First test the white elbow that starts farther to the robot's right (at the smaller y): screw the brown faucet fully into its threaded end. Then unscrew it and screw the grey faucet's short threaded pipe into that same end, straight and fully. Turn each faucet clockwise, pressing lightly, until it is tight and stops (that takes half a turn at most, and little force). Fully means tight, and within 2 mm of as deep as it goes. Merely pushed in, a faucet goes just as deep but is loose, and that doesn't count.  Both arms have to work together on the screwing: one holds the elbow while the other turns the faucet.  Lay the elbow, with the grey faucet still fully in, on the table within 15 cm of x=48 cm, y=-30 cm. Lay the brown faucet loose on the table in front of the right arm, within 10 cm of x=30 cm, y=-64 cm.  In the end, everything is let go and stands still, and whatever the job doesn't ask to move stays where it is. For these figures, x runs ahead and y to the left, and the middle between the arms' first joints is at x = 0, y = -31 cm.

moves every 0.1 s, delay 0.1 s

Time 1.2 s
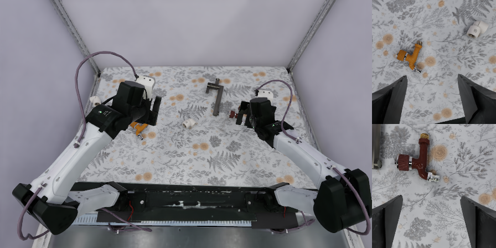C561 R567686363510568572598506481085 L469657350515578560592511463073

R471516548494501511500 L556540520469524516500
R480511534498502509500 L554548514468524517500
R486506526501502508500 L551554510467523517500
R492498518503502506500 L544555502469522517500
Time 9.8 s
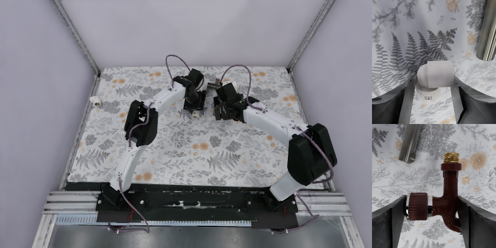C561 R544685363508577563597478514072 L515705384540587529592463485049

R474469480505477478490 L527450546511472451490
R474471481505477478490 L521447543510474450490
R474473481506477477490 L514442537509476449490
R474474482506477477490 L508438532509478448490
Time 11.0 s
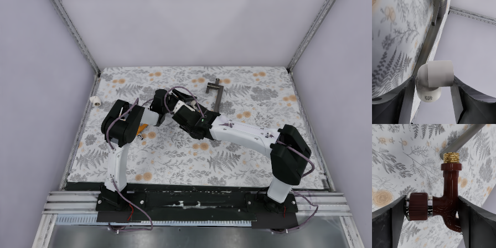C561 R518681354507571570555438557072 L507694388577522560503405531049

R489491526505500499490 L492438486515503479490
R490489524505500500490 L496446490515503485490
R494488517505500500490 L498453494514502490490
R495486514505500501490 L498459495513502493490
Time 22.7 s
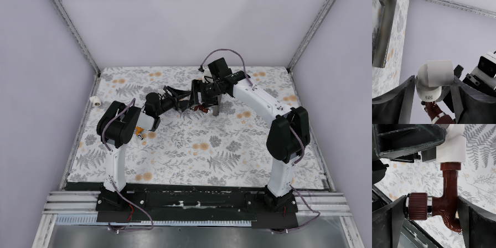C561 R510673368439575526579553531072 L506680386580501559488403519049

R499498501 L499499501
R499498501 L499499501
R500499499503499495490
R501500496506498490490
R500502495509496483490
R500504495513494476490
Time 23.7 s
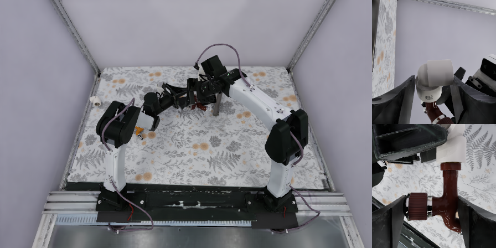C561 R507669368454580538587533535072 L505674386580493560483402510049

R510527495517486457490 L502522500491500506490
R511528496516485456490 L502522500490500505490
R512526497517484455490 L502521501490500504490
R513523497517484454490 L501517500491500503490
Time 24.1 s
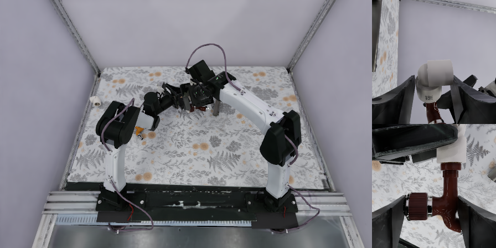C561 R507673367473584546591507541072 L505677386580497560487402512049

R513520497517483454490 L501513500493500502490
R513516498517483454490 L499510501494499501490
R513513498517483454490 L498506501496499500490
R513510499517483454490 L498503501497499499490
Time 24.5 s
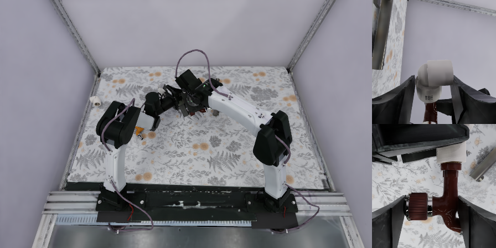C561 R508677367489583554588483544072 L506679386580501560489402516049

R514508499517483453490
R515508498517483452490
R516507497516484452490
R517506496516485452490
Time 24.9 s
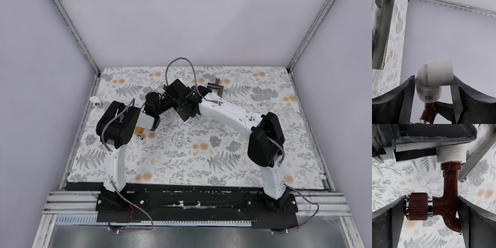C561 R508679367503577564578458546072 L506679386580501560488402517049

R517505494514486455490
R518504493513488457490 L499502499
R517502492509489462490
R517500490506491466490
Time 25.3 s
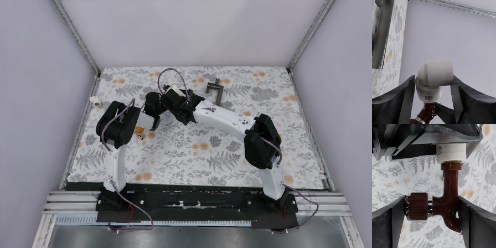C561 R509680366512568572568442544072 L505679386580501560488402518049

R516499491504492469490
R516499492504492471490
R516499492503492471490
R516499492503492471490
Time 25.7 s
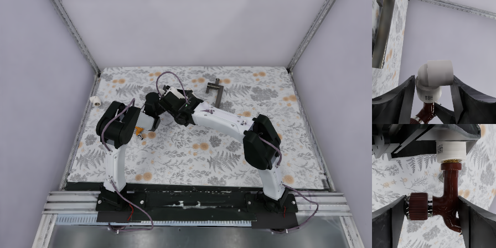C561 R509681366513567573567440544072 L505680386580502561488403519049

R516497492503492472490
R516497492503493472490
R515497493503493473490
R514496496502494477490 L500498500
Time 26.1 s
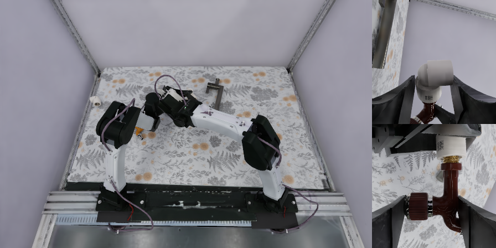C561 R510680365517564575561434544072 L505680386579502561488403519049

R512498499501495481490 L501498500
R512502500499497485490 L501497501
R509505500498497489490 L501497501
R505506499497498493490 L501497501
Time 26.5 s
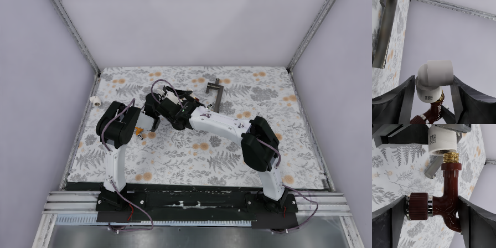C561 R513679365523560577550425543072 L505680386579502561488403519049

R502505499497498497490 L501497501
L501497501
L500497501
R498499501 L500497501
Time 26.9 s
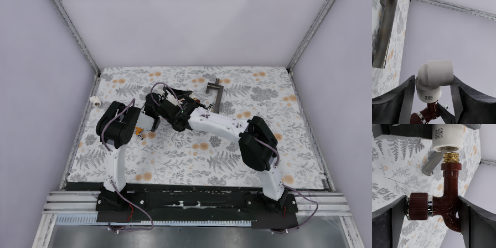C561 R514680364525560576545423546072 L505680386579502561488403519049

R498500501 L501497501
R498500501 L501497501
R498500501 L501497501
R498500500 L500497501
R497499500 L500497501
R497499500 L500497501
R498499500 L501498501
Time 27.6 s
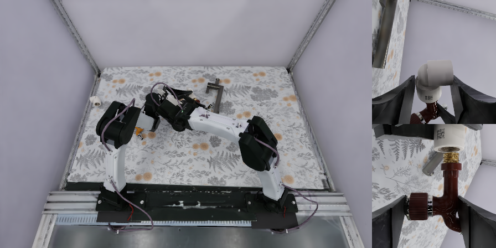C561 R514680364524561576545424547072 L505680386579502561488403519049

R499498501
R499498501
R499498501
R499497500
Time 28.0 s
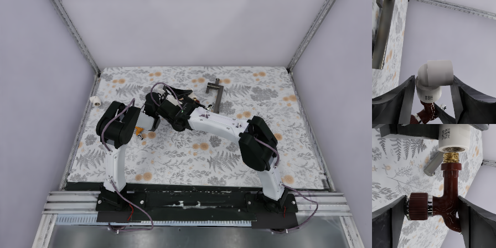C561 R514681364524561575546425547072 L505679386580501561487402518049

R499497501
R503496494
R507494487
R518493476500503504490
R529490468498505507490
R543489467495510516490
R553491469492515523490
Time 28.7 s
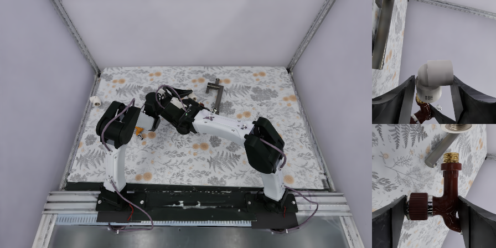C561 R522680356523565572553429547072 L505679386580501561487402518049

R562498476489519529490
R568505483488522532490
R566512487489521535490
R559515489492519537490
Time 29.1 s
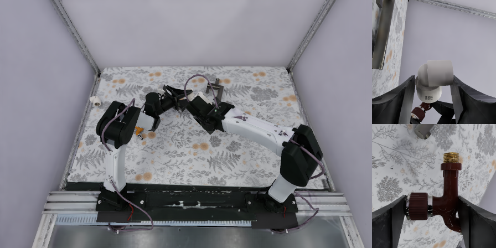C561 R546679352518577561581453535072 L505679386580501561487402518049

R552516492496516539490
R548515496500514541490
R545518499504512540490
R541519502508509539490
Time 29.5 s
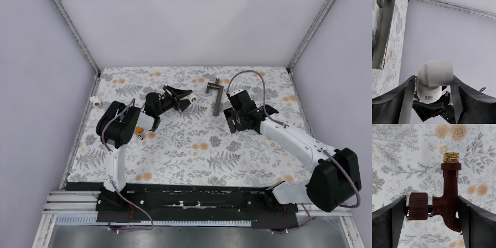C561 R569684348504582557598486513072 L505679386580501561487402518049

R526528505509504531490
R513534508510499524490
R497537510509494515490
R488537511508492510490
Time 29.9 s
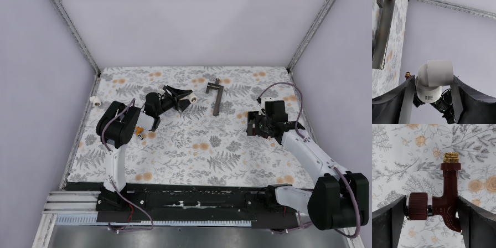C561 R578695347494580560600505503072 L505679386580501561487402518049

R488531513507492506490
R491528514507494504490
R493521512506495502490
R494516510506496502490
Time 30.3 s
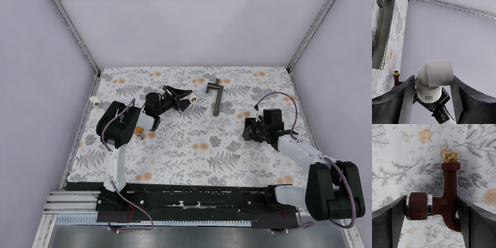C561 R576705348489578562599509506072 L505679386580501561487402518049

R495508509505496501490
R495505507504496501490
R495503504503496501490
R496503502502496501490
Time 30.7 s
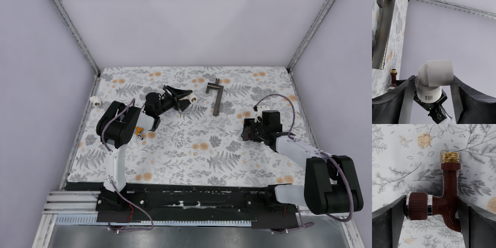C561 R576706350489576564599509507072 L505679386580501561487402518049

R496504501501496501490
R496505500501496501490
R496505500501496501490
R497504499
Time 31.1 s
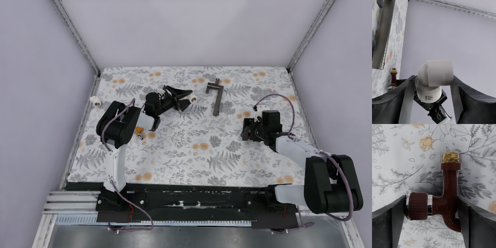C561 R575706350487575565599510509072 L505679386580501561487402518049

R498501500
hold
hold
hold
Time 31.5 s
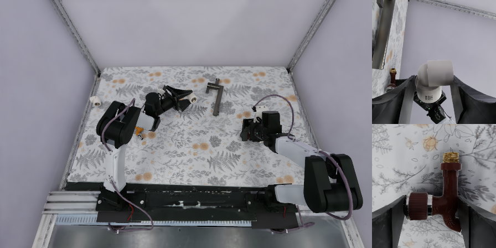C561 R574706350485575565599510511072 L505679386580501561487402518049

hold
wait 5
R501501499499501500514
R501501499499501500514
R501501499499501500514
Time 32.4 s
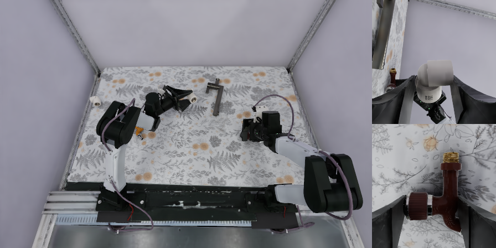C561 R574706350485575565599510511084 L505679386580501561487402518049

hold
hold
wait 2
R500487499
R500473500
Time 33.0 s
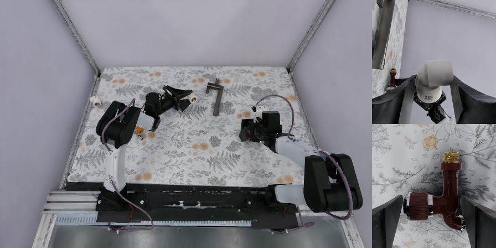C561 R574707350485575564599510511085 L505679386580501561487402518049

R493454516502503498463
R486435536506505496463
R476440558509509494473
R467454568509512493480
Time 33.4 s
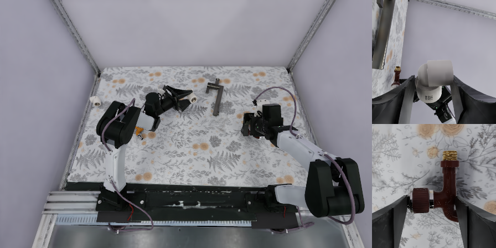C561 R569691360489573567599507509069 L505679386580501561487402518049

R466477574508516492480
R468487576509519492480
R469487581514520493490
R469483585519521495490
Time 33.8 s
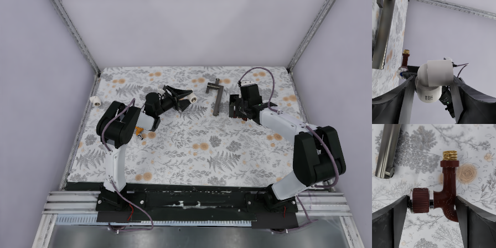C561 R559693378501574568600500500069 L505679386580501561487402518049

R469482584522520496490
R469483582523519498490
R474486570522517499490
R478489560520515500490
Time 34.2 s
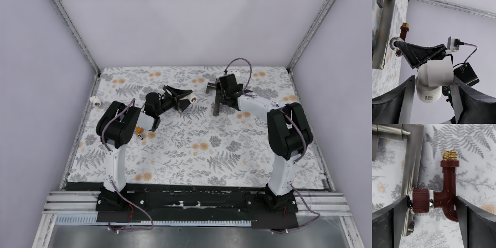C561 R550696400515565575599495485069 L505679386580501561487402518049

R483494542516511501490
R485499529513508501490
R487494518511504502490
R487486514510503502490
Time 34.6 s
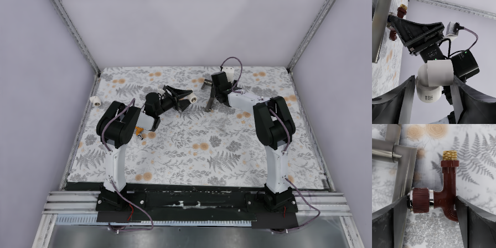C561 R548702408522560577597494477069 L505679386580501561487402518049

R487478513511502503490
R488478512510502503490
R488478512510501503490
R488478512510501503490
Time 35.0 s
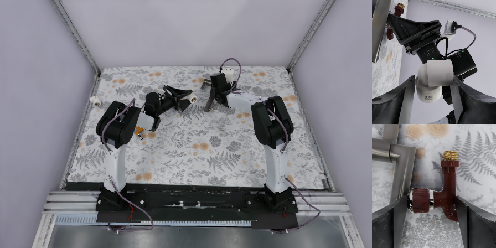C561 R548701408523558578597495476069 L505679386580501561487402518049

R488479511509501503490
R491482509507501502490
R494486507505501502490
R499493503
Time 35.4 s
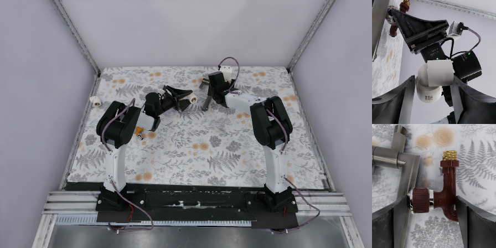C561 R544696411521552582597499475069 L505679386580501561487402518049

R503500499
R505503497
R505504497497500498490
R505504497498500498490
R505504497
R505504497
R505503497
R504503497
R503503497
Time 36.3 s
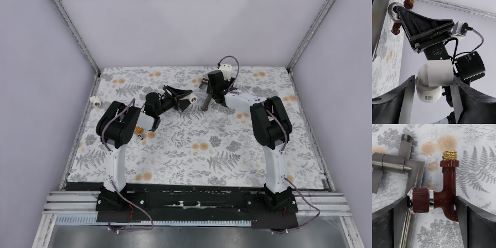C561 R544696412521552583597500475069 L505679386580501561487402518049

R502503497
R502502497
R501502498
R501502498
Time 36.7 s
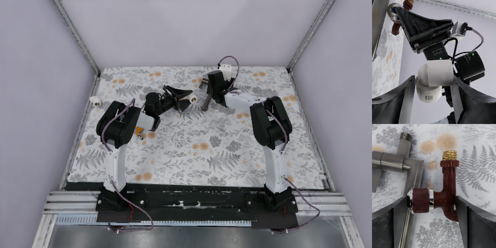C561 R544696411521553582597499475069 L505679386580501561487402518049

R501501498
hold
hold
hold
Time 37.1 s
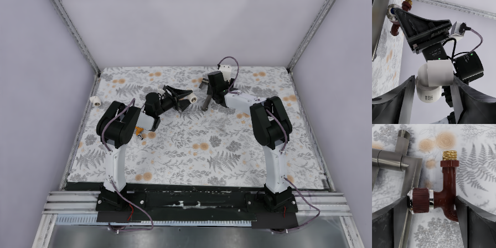C561 R545697411522553582597498475069 L505679386580501561487402518049

R499498501
R500498501
R500498501
R500498501
R496494507500503501490
R492490513500506501490
R487485522500509501490
R484484530501512502490
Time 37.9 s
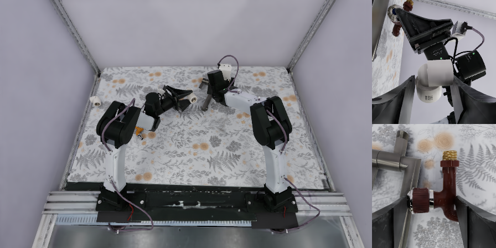C561 R544692414524552582596498472069 L505679386580501561487402518049

R483500525499513501490
R483516518496513499490
R489534507494510498490
R494542500495507498490
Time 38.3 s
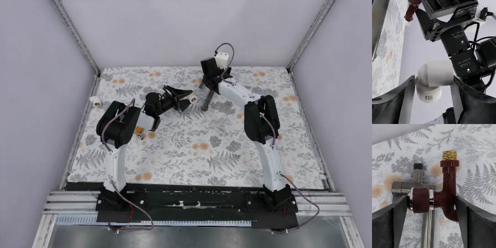C561 R539688423532550580593501463069 L505679386580501561487402518049

R499539495495504499490
R500533497498503500490
R498531498
R498534499
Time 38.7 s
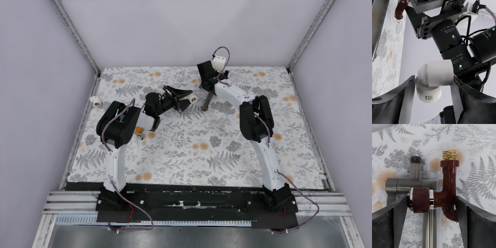C561 R540695422534553578592498461069 L505679386580501561487402518049

R498532500
R496531500
R496533499
R497536498497501500490
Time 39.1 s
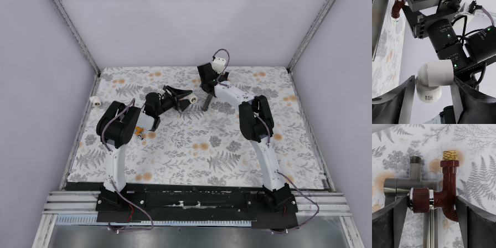C561 R540696423535550579592500460069 L505679386580501561487402518049

R497539497496501500490
R497542496496501500490
R497542496495501500490
R498542495495500499490
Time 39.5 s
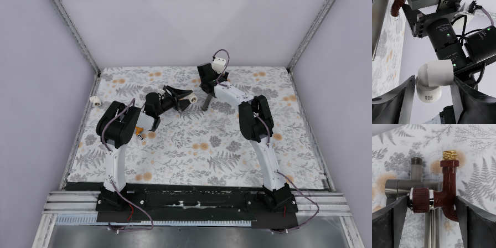C561 R539696423535549580591501459069 L505679386580501561487402518049

R498542494494500499490
R498542494493500499490
R498541493493500499490
R499541493492500499490
